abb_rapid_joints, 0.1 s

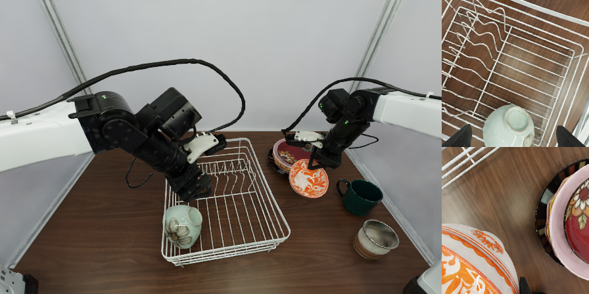R joints 16 99 87 -65 -10 -48, 346 -273 153, 16 22 -96, 90 -44 5, 5. L joints -57 95 92 -58 0 1, 225 57 223, 27 -42 -87, -85 -53 -1, 76. Camera -87 5 582, 77 0 -63, 0 -100 0
T_ROB_R: MoveAbsJ [15.8,99.3,86.6,-64.7,-10.1,-47.7], vmax, fine, tool0;
T_ROB_R: g_MoveTo 5.4;
T_ROB_L: MoveAbsJ [-57.3,94.8,92.3,-57.6,-0.3,1.4], vmax, fine, tool0;
T_ROB_L: g_MoveTo 76.0;

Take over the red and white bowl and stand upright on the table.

T_ROB_R: MoveAbsJ [12.3,107.3,90.9,-78.3,-11.6,-50.7], vmax, fine, tool0;
T_ROB_R: g_MoveTo 0.0;
T_ROB_L: MoveAbsJ [-61.5,98.0,92.8,-66.5,-7.8,3.8], vmax, fine, tool0;
T_ROB_L: g_MoveTo 76.7;
